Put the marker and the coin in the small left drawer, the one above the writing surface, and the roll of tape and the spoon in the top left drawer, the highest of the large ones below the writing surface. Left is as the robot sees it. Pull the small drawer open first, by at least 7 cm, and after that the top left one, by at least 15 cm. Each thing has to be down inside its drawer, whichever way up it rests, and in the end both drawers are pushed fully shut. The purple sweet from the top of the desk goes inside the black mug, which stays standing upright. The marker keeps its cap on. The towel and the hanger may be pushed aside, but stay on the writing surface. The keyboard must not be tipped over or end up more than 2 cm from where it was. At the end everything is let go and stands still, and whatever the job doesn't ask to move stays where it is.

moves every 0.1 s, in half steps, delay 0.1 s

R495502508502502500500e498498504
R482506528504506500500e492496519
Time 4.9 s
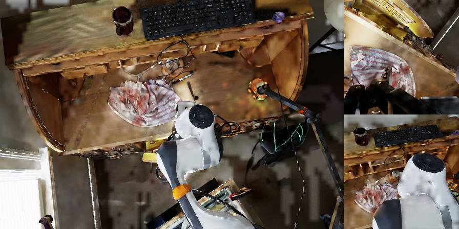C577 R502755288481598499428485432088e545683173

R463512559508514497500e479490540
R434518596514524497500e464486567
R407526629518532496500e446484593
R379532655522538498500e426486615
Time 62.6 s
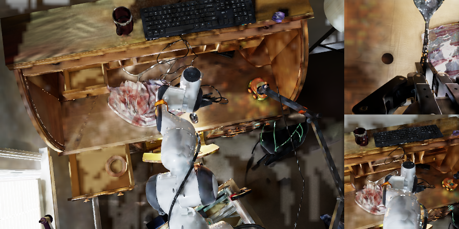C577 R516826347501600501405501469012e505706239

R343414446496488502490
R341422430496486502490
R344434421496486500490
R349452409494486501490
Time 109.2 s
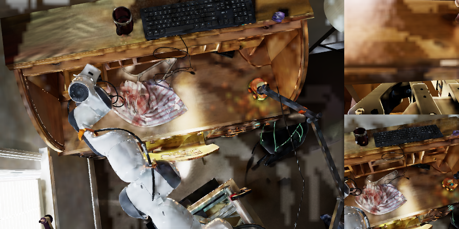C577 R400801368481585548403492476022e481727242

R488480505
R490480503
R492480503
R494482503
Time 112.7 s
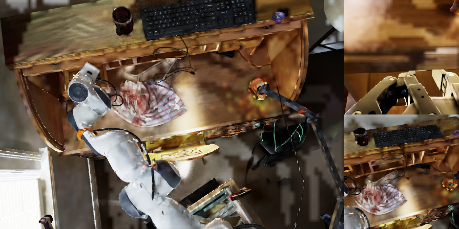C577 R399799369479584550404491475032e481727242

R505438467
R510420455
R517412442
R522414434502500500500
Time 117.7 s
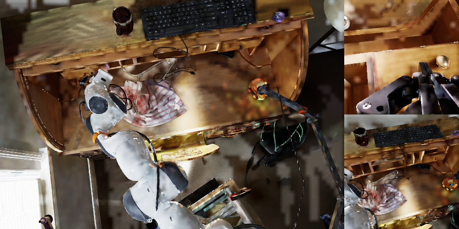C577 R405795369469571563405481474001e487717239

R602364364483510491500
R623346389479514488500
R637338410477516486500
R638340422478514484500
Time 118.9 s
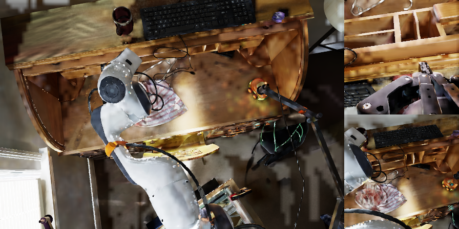C577 R459729359491580559400492494001e514686212

R685458522506520495500
R685464524508520495500
R687472526510522495500
R687476530514524495500
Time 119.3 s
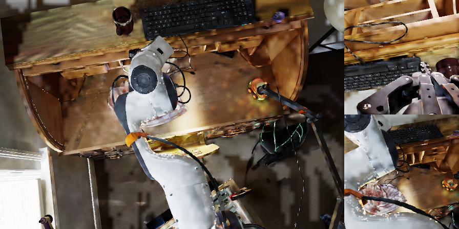C577 R483721365497578563400494503001e519685211

R688484532515528493514
R688490534517530492510
R688500536519534492518
R686510540524538494508
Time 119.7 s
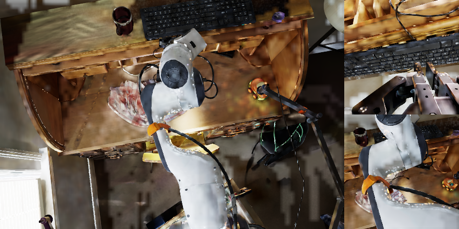C577 R511716373509572569401498515013e523685212

R687522544526540494518
R685532544526542494510
R683536544526542494517
R683534544526542496509
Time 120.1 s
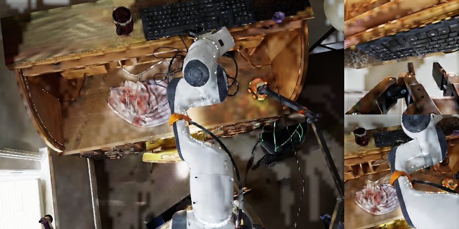C577 R540715381526562574406500533033e524687217

R683528548528542496517
R685524552530544493510
R688520556529544491517
R688520558529544491509
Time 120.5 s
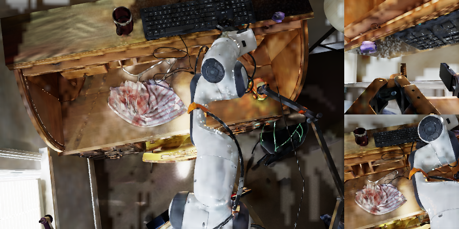C577 R568718388543551574414497552052e524692226

R676516557529540491514
R663514554527538492507
R626510541524530494508
R595504532520522496500
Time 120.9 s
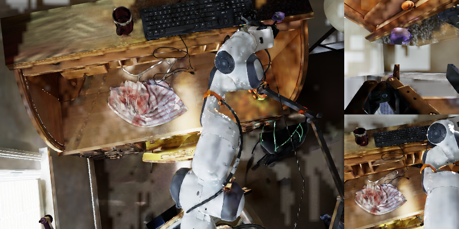C577 R593720396559540570426495567068e524702240

R558498517516514499500
R537492505512510501500
R524490496508508503500
R521492488508506505500
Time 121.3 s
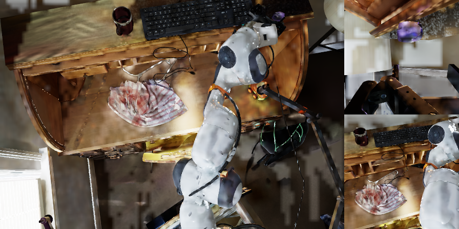C577 R599721401564535568429494570070e525709247

R525496484507506505500
R526500482505506506500
R523502482505506506500
R513506487
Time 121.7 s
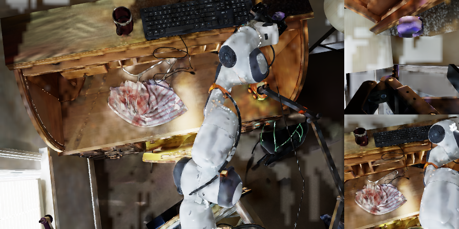C577 R601720401565534568430492571070e526710248

R505508490
R497508494
R493506495
R494502497
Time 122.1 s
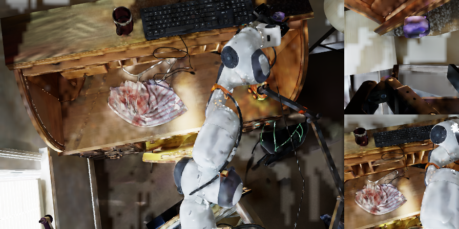C577 R603721400566534567432490572070e526710247

R494500497
R496498496
R498496496
R500496496
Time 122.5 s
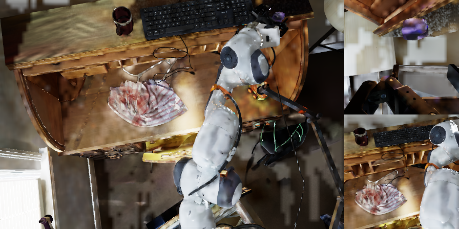C577 R602721400566534567431490572070e526709247

R500498496
hold
hold
hold
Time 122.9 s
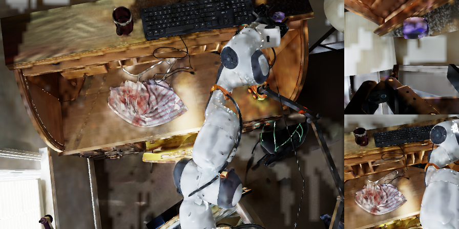C577 R602721399566534567431489572070e525709247

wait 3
R509514507
R515528515
R525550528
R532568541
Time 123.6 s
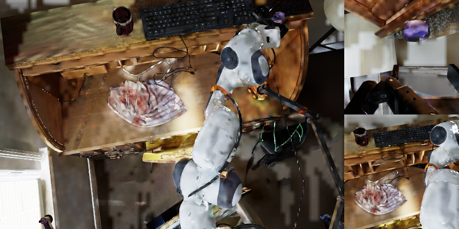C577 R603723399566535567432490572070e526710248

R536572549502498498494
R537568555502498496494
R535550555
R531536553
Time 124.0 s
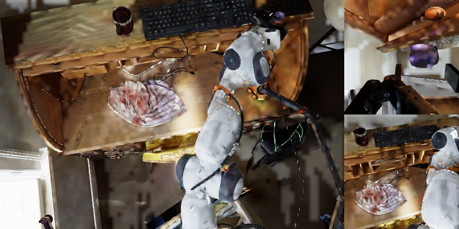C577 R607734402565537566432491572064e528715251

R526526550
R524522546
R519514536
R515510531
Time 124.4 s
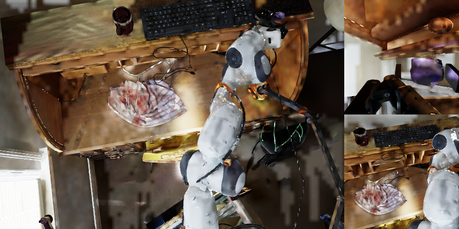C577 R610737406565536567431491572064e531719255

R510506525
R508504521
R508504519
R508506519
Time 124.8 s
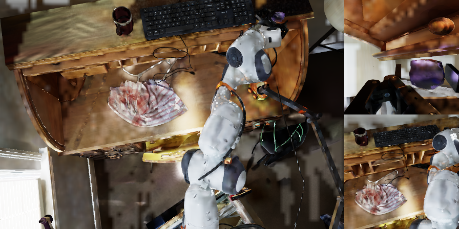C577 R610738407565535567431491572064e533721256

R506504518
R501496514
R497490510
R493486507
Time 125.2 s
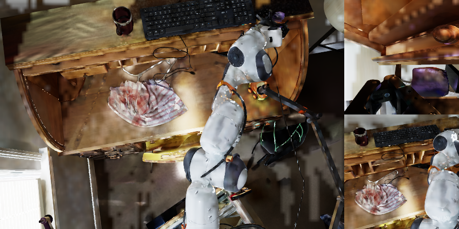C577 R612740409565535567431491572064e534724257

R494488501
R496494498
hold
R502502496
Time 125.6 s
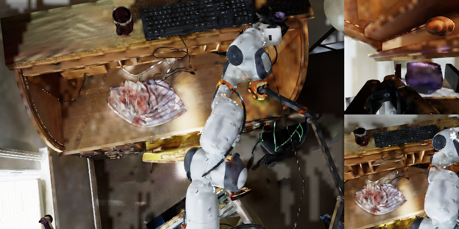C577 R611738410565534568431491572064e534725257

R502502496
R502502496
R502502496
R500502496
R500502496
R500502496
R500502496
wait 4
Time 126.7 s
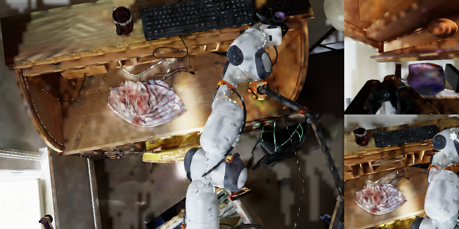C577 R612739409566534567431491572064e534725257

R498498498
R489496489
R482496477
R475494470
R473494464
R481496472
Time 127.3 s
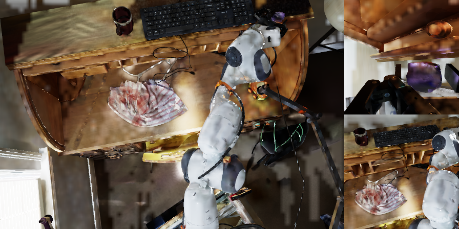C577 R609738407565535567431492572064e532722256

R490498479
R499498488504502500460
R503496494504502500460
R502496498504500500460
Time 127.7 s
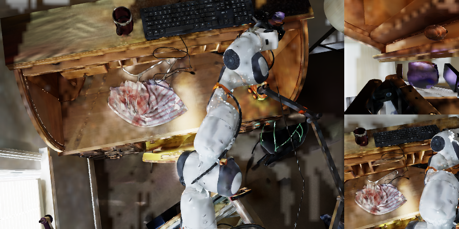C577 R607738405565536567431491572055e528718254

R500494500504500498460
R500494500504500498461
R500494500504500500471
R500496500502500500471
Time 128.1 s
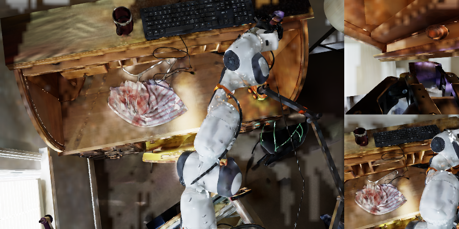C577 R608738404565535567431491572029e528718254

R500498500500500500471
hold
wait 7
R496478500
R494458499
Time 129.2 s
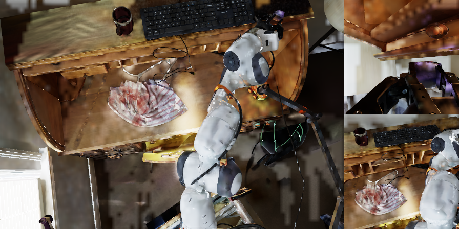C577 R608737404565534568431490572029e528717253

R474426496498498500490
R455404492496494498490
R410400484492484499490
R375408477490476499490
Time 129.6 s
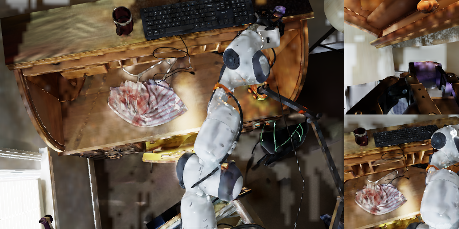C577 R604727404564533569429490570029e527714251

R345428468486468501490
R328446459482464502490
R319464456480460502490
R315476454480458502490
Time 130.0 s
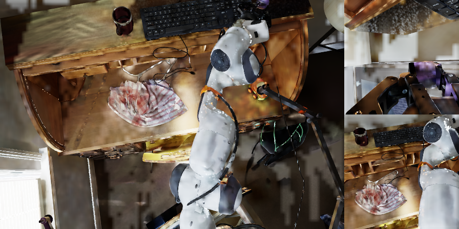C577 R577712401551535578417494556029e523702240

R316488458480458502490
R316498460480458500490
R318502464480458500490
R320502468480456498490
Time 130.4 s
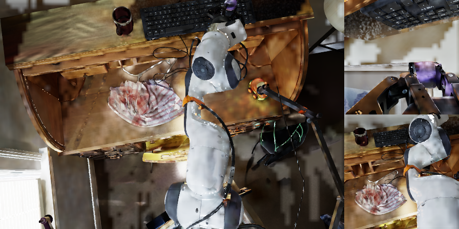C577 R547709397532542585407498537029e521694230

R323502469482456500490
R325500471482458500490
R327500475482458500490
R327500477482458500490
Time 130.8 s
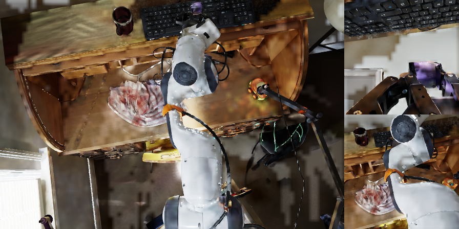C577 R520709394515548587401501517029e520691224

R328500481484458499490
R330496485484458499490
R333492491486460499490
R333490497486460499490
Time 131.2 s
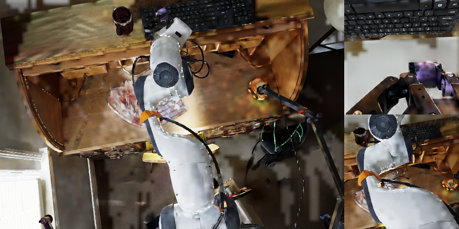C577 R490709389495555584400501493029e517690222

R348490503488462499490
R359492514488466499490
R398496525492474501490
R429498532494482503490
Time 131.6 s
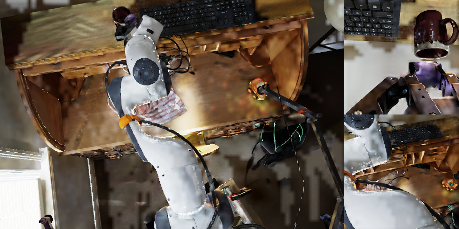C577 R462707383478561576404501471029e513692224

R467502537498490502490
R491502539
R505502536
R509502533
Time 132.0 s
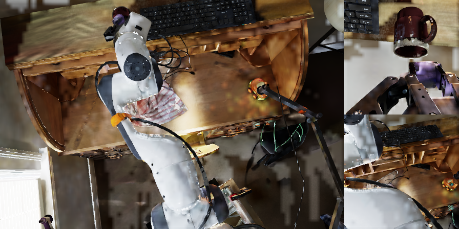C577 R457708384475561575406502467029e511694227

R511500529
R509502529
R508496527
R504490520
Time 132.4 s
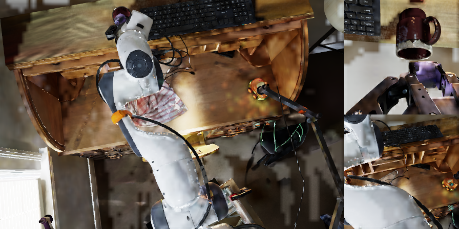C577 R458710386475562574406501467029e511695229

R499486510
R496486502
R496488496
R500494496
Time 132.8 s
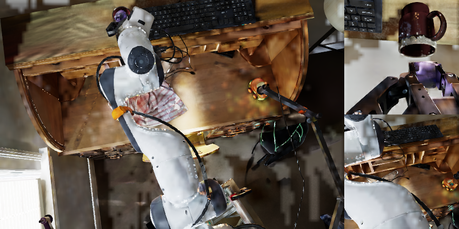C577 R458708388474562575406500467029e510697231

hold
R502504498
R502504498
R502504498
R502504498
R502504498
R502504498
R502504498
R502502498
hold
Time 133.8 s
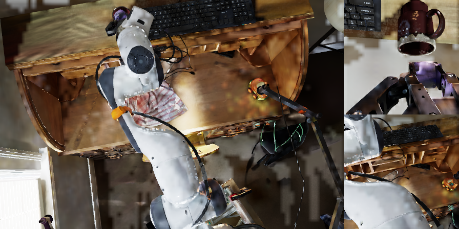C577 R458708388474562574406500467029e510697231

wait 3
R495502514
R489506531
R481510554
R473512577
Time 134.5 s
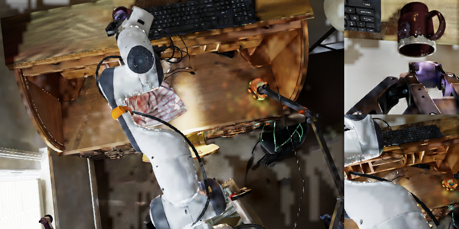C577 R457709389474562574406500467029e510698232

R471514581
R473514581
R477518562
R484518546
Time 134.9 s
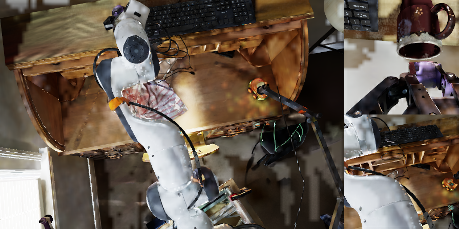C577 R454712396475563574406500467029e507706240

R489518531
R494518521
R495516514
R497516514
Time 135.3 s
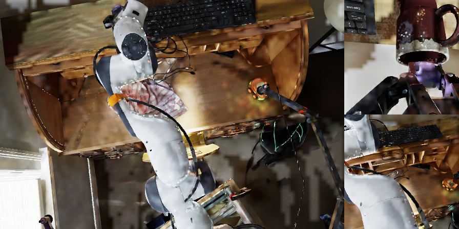C577 R453717400475563573406501467029e505711244

R497512512
R497508508
R497508508
R497506506
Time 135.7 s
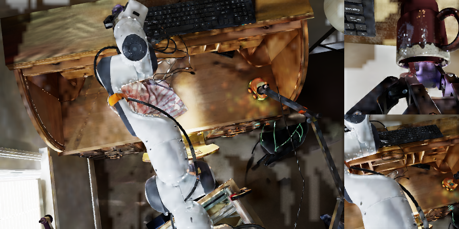C577 R453718401475563574406501467029e505711244

R497504506
R497504506
R497502506
R498502504
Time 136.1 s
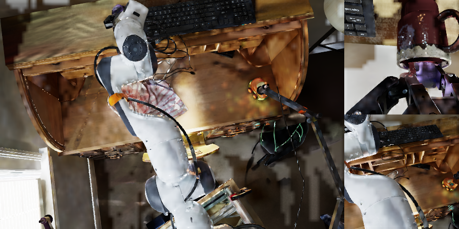C577 R453718401475562574405500467029e505711244

R498500504
hold
hold
hold
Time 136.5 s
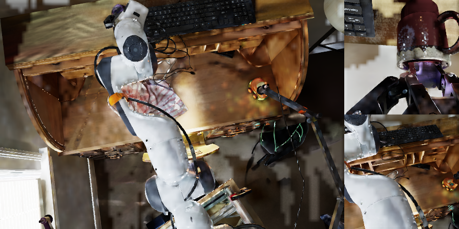C577 R453719401474562575405500467029e505711245

hold
R500498500500500500514
R500498500500500500509
R500498500500500500509
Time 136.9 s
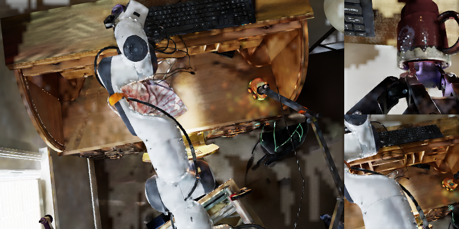C577 R453719401474562574406500467033e505711245

hold
hold
hold
hold
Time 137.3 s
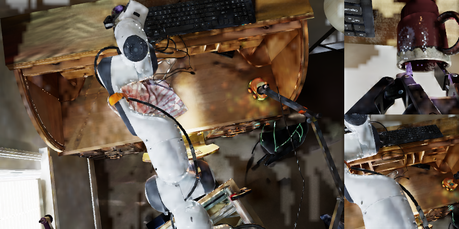C577 R453719401474562574406500467038e505711245

hold
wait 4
R502486496502500502500
R503470492506500501500
R508458473508500503507
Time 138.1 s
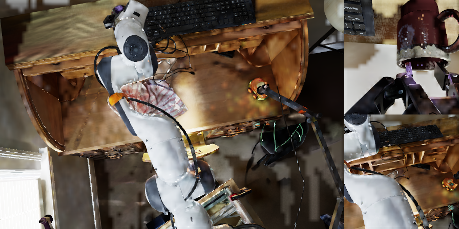C577 R453718401474561575406500467038e505711244

R514454455508500503507
R532462407502500502525
R544472362498500500520
R553482333496500498534
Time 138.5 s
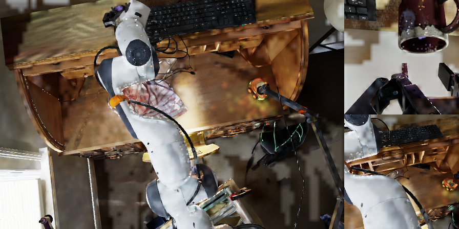C577 R455709397472555579406499467058e508704237

R560492316494500497524
R558512334492500495521
R552524361492502495511
R540530402494502497505
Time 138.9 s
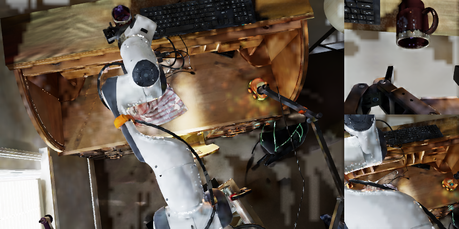C577 R460703379472556578406500466089e514691222

R526532435
R518528458
R513524471
R512518477
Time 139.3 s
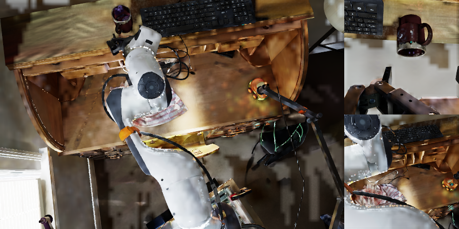C577 R462705374472557577406499466089e517687214

R510512479
R508512479
R507510483
R505510490
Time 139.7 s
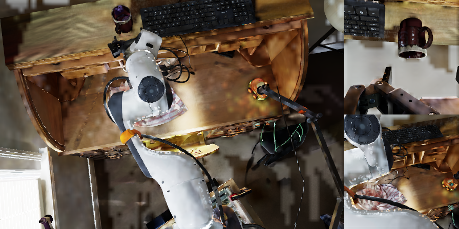C577 R463706371473557577406500467089e518686213

R502506496
hold
R498500504
R499498506
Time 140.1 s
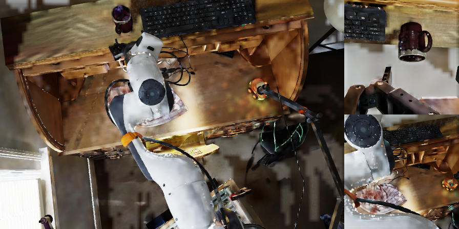C577 R464707370473558577406500467089e519685211

R499498506
R499498506
R499498506
R499498506
R499498506
R499498506
R499498506
R499498506
R499498506
R499498506
R498500504
R498502504
hold
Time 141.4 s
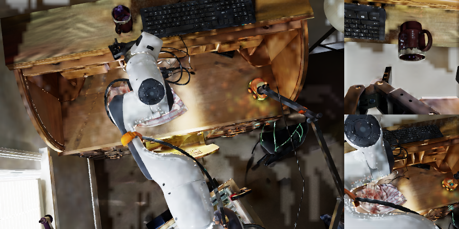C577 R463707371473557577406500467089e518686212

hold
hold
hold
hold
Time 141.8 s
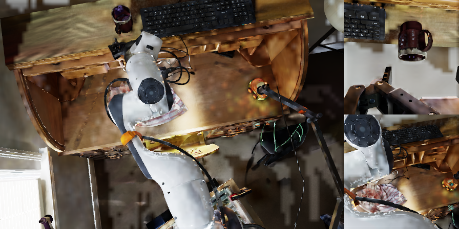C577 R463707371473557577406500467089e518686212

hold
hold
hold
hold
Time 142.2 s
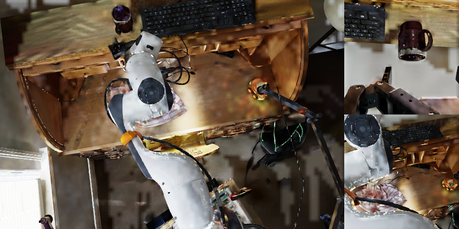C577 R463707371473557577406500467089e518686212

hold
hold
hold
hold
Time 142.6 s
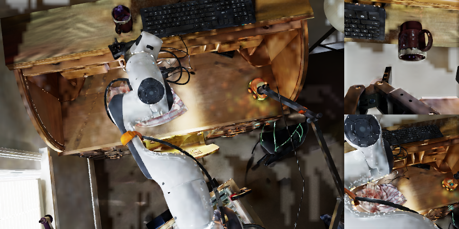C577 R463707371473557577406500467089e518686212

hold
hold
